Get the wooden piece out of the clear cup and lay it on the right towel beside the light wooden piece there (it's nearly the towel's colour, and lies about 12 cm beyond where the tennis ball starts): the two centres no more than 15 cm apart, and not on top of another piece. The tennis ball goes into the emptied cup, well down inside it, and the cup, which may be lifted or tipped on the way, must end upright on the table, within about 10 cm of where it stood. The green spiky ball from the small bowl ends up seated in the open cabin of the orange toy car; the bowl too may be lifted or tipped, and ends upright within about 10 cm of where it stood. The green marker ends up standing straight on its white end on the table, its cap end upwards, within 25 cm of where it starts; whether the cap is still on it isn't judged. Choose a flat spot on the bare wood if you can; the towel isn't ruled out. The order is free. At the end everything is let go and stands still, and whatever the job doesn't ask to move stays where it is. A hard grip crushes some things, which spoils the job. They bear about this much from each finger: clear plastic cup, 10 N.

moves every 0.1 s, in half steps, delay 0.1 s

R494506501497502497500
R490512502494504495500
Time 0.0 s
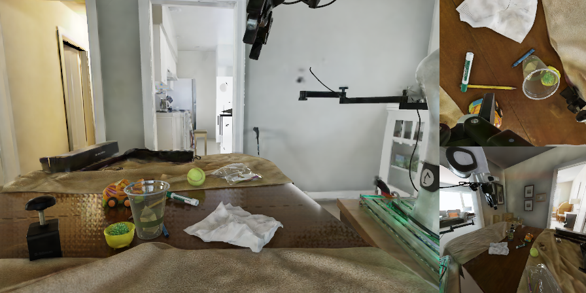C510 R513475387471595494474486405088e649406367

R475528505486512489489
R461540510478518482489
R445552514472524477491
R432560517466526472500
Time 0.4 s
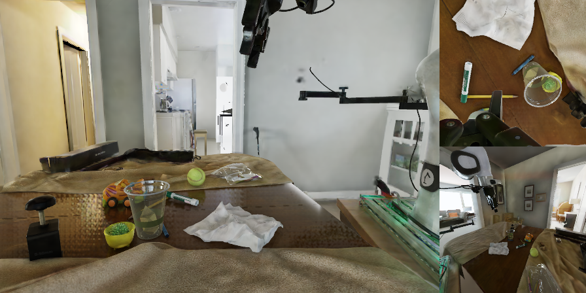C510 R511480388474596490468482407077e644405368

R427564518464528468500
R422566520462530467500
R439544515472522475500
R439544515472522475500
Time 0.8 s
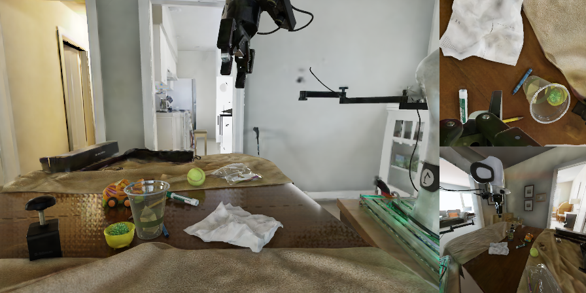C510 R503491390485596477454472416077e626401373

R437544514469524472500
R451530509475518477500
R445538514473520476500
R439546515470524473500
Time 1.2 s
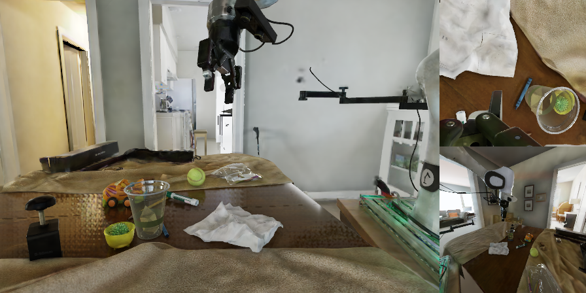C510 R496499391492594466442468425077e610401377

R449532513475520477500
R443540516473520476500
R438546517470522473500
R449532513474518479500
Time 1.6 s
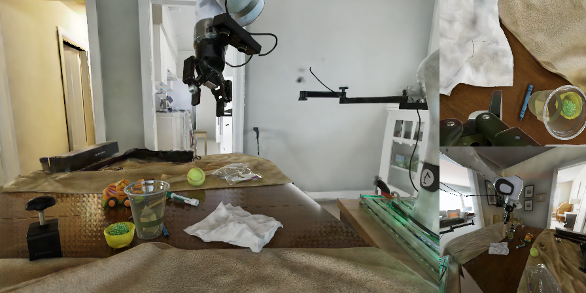C510 R490506393498589455432466435077e596404381

R443540516473520476500
R438546517470524473500
R429552517465528470500
R424562521464528468500
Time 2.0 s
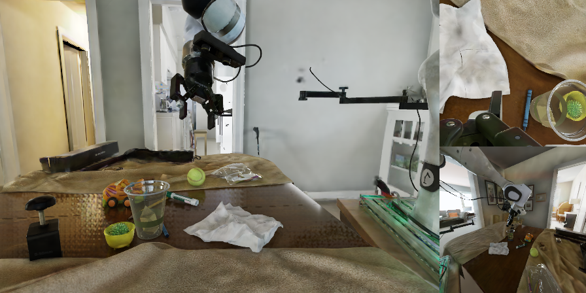C510 R485512394502584445423466446077e584409385

R438546519473520476500
R436548518470520476500
R433546516467522474500
R444528512474518479500
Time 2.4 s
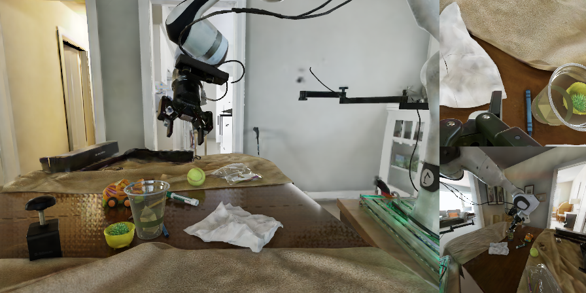C510 R477522396504575433413469461077e570420391

R439538515472520477500
R433544516469522475500
R444530512475518480500
R442542512472520477500
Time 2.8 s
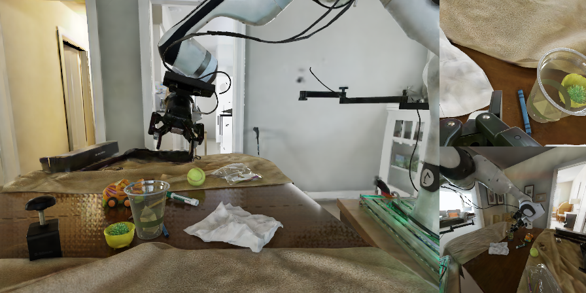C510 R469530398503564423406476476077e560432398

R440548511467522474500
R443556500464524471500
R451562497466524472500
R461554494469518478500
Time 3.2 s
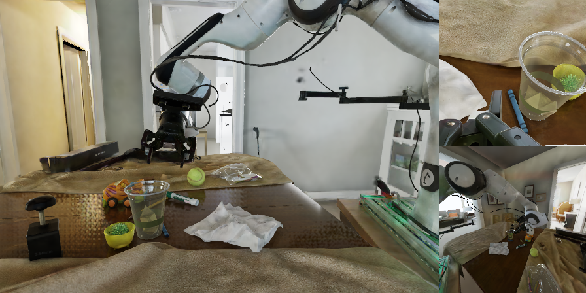C510 R463538398501552415402485490077e554445404

R471542492474514481500
R478526490479512485500
R480516489483510486500
R485510490486510489500
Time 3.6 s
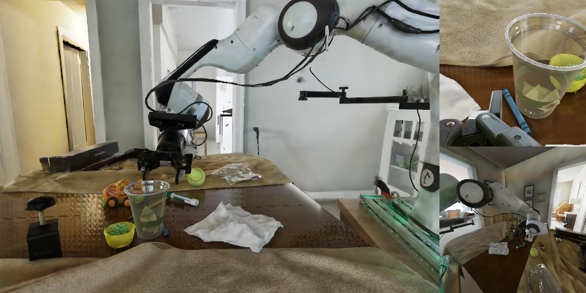C510 R460548396498543410400493499077e550456408

R486504491488508490500
R488502496488506493500
R488502496488506493500
R490504497488506493500
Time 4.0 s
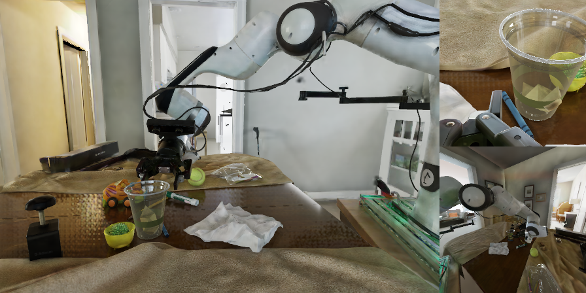C510 R460550395497540408400496502077e550459409

R491506495488508493500
R491502498489506494500
R490496500491504495500
R492490501493504497500
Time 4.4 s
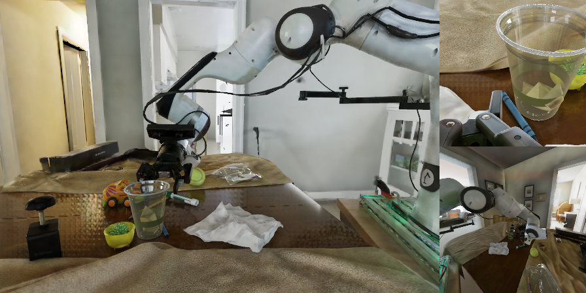C510 R459553394496537407400498504077e549462409

R490488502494502498500
R490486502494502498500
R490488502495502496500
R493490502
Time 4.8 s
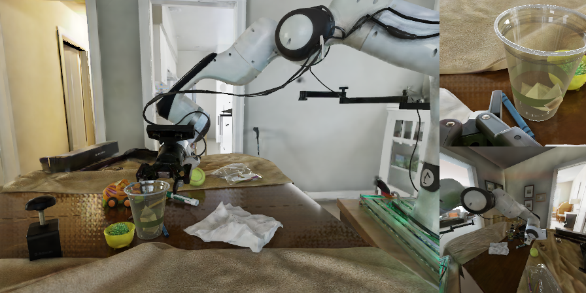C510 R459552394495536407400499505077e549462410

R496494502
hold
hold
hold
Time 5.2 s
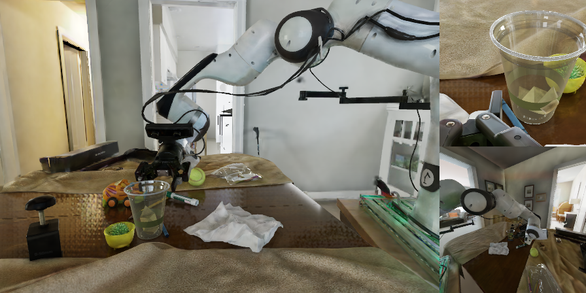C510 R458551394495535406400500505077e550463410

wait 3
R501502493
R502504488
R501508473500500500511
R501516457500500500511
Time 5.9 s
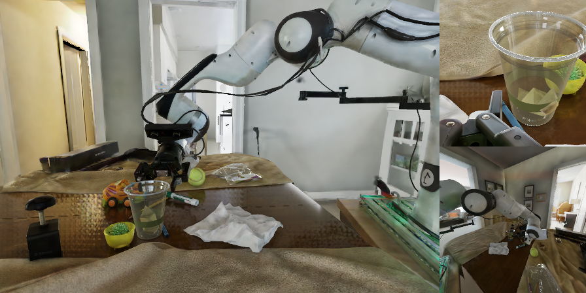C510 R458551394495534406400500505077e549463410

R502522443502500501509
R502528434
R502526450
R504524454506502502500
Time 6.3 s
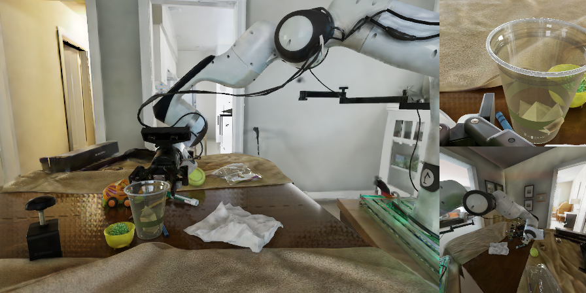C510 R458552387496532405400501504088e549464409

R505520463507502503500
R505516471507504503500
R506514474507502503500
R507512475507502503500
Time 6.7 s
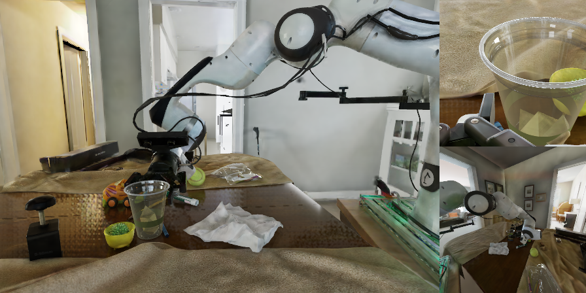C510 R457555381497531405400502504088e547464407

R507512475506502505500
R506510479506502505500
R508510481507502503500
R508510481509502505500
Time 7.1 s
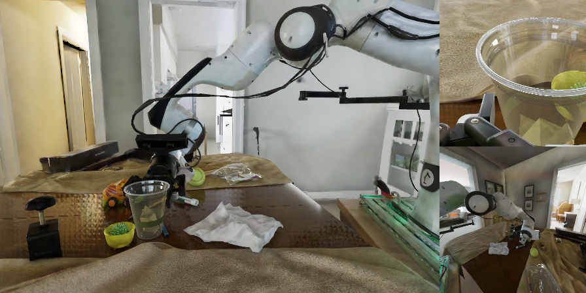C510 R457556379497531405400502504088e547464406

R508510478509502505500
R508510478509502505500
R508508481507502503500
R509506486507502503500
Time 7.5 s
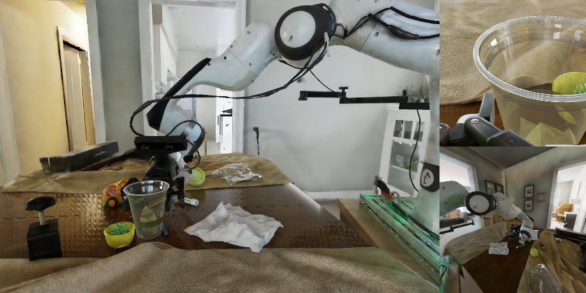C510 R456557377497531405400502504088e547464405

R509504492507502503500
R509504495507502503500
R509504495509502505500
R513502493507502503500
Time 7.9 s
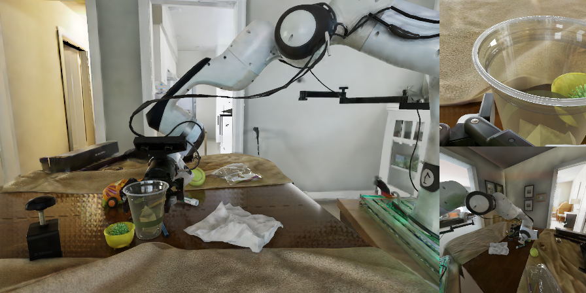C510 R456557376496532405400502505088e547463405

R518504491
R519508492
R517510495
R510510500
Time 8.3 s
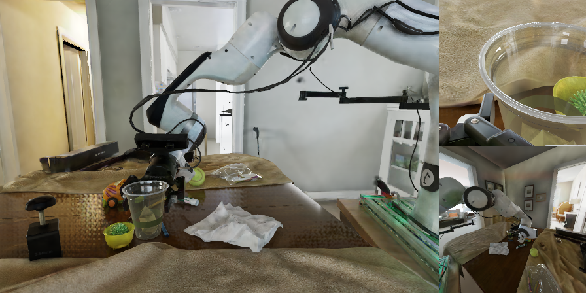C510 R457557375495535406400499505088e547459403

R503506503
R497504503
R494500501
R494500501
